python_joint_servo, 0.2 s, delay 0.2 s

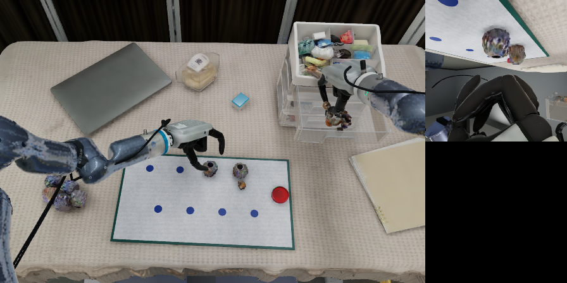R joints 66 -48 3 -95 -22 20 -33, 482 -276 198, -20 27 -94, 96 26 -13, 14, tips -14 99 107, -30 118 132, -30 80 81, -46 82 72, -61 84 62. L joints -69 -92 0 -68 80 34 -41, 400 -14 78, -54 -67 -51, 78 -62 -2, 52, tips 24 92 119, 42 137 132, 35 83 74, 52 79 71, 66 78 58. Camera 9 -4 871, 49 -1 -87, 0 -100 1
right.servo_j([1.145, -0.839, 0.056, -1.650, -0.388, 0.342, -0.584])
right.gripper.move(0.014)
right.move_thumb(-0.014, 0.099, 0.107)
right.move_index(-0.030, 0.118, 0.132)
right.move_middle(-0.030, 0.080, 0.081)
right.move_ring(-0.046, 0.082, 0.072)
right.move_little(-0.061, 0.084, 0.062)
left.servo_j([-1.202, -1.607, -0.006, -1.185, 1.400, 0.587, -0.714])
left.gripper.move(0.052)
left.move_thumb(0.024, 0.092, 0.119)
left.move_index(0.042, 0.137, 0.132)
left.move_middle(0.035, 0.083, 0.074)
left.move_ring(0.052, 0.079, 0.071)
left.move_little(0.066, 0.078, 0.058)

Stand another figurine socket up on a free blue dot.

right.servo_j([1.251, -0.766, 0.008, -1.785, -0.333, 0.399, -0.624])
right.gripper.move(0.000)
right.move_thumb(-0.014, 0.099, 0.108)
left.servo_j([-1.122, -1.457, -0.003, -1.429, 1.231, 0.626, -0.388])
left.gripper.move(0.059)
